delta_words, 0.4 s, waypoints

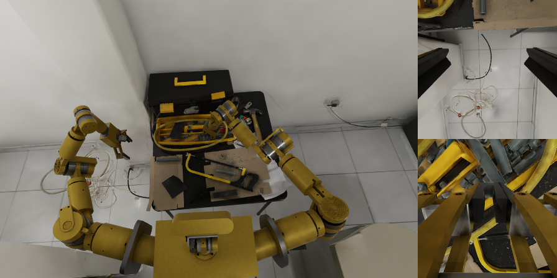R -21 1260 674, -12 96 27, 83 24 -50, 10. L -439 1164 538, 21 98 1, 3 0 -100, 90. Camera 1358, -1 89 46, 100 1 0

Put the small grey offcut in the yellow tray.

R left 72 down 2 away 24 tipaway 16 ccw 27 tipleft 1 close 10 L right 2 down 2 tipaway 0 open 1
